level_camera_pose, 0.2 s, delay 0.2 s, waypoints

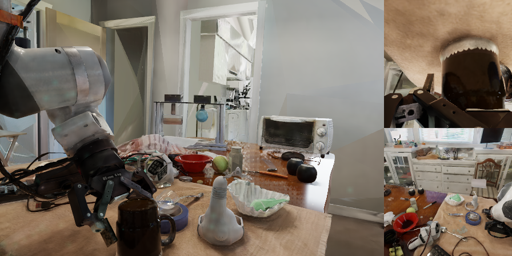R -82 212 386, 57 72 -39, 57 -1 82, 84. Camera 262, 0 10 100, 100 -4 0
R480553346557572461557499582084

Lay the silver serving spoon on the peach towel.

R479553346557573461556500583084
